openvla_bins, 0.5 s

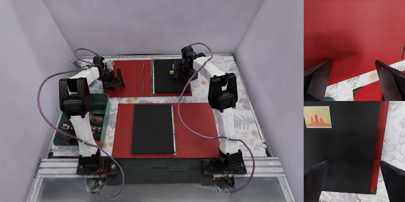R 199 -143 1027, -5 10 99, 100 2 5, 91. L -213 -90 1013, 38 9 92, 91 -19 -36, 80. Camera 852, -2 -52 -86

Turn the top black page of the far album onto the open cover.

116 124 123 129 122 129 253 137 128 126 128 136 128 221
